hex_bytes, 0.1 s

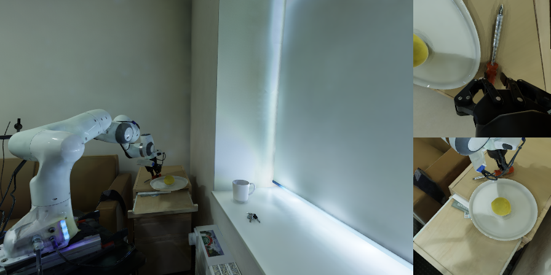R -394 499 1516, 10 96 27, -92 -2 39, 43. Camera 562, 0 13 99, 100 0 0

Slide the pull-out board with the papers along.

800800800800800800826
